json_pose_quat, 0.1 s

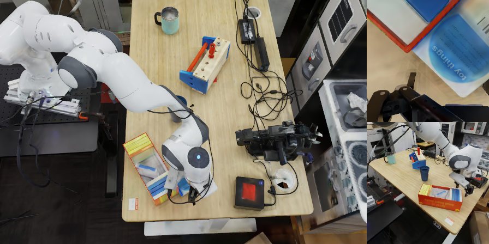R 579 -456 7, 0 0 -100, 33 94 0, 88. Camera 508 -780 1244, 3 45 -89, 100 -6 0
{"arm": {"position": [0.579, -0.456, 0.007], "rotation": [0.001, -0.166, -0.986, -0.002], "gripper": 0.088}}

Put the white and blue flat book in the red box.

{"arm": {"position": [0.564, -0.463, 0.035], "rotation": [0.003, -0.165, -0.986, -0.001], "gripper": 0.089}}
